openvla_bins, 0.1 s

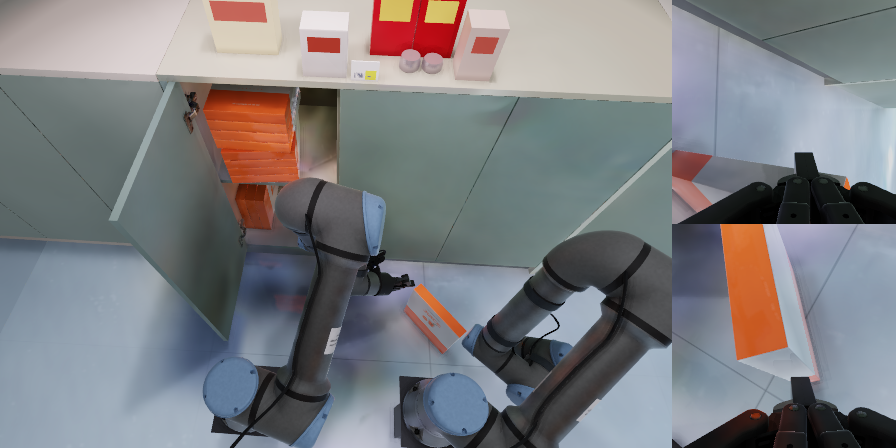R 434 371 1231, -43 13 89, 85 -26 45, 0. L 258 205 1331, 82 8 57, 54 -43 -72, 0. Camera 1454, 0 -52 -86

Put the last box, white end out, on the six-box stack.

131 127 128 128 128 128 0 129 126 127 126 122 128 0
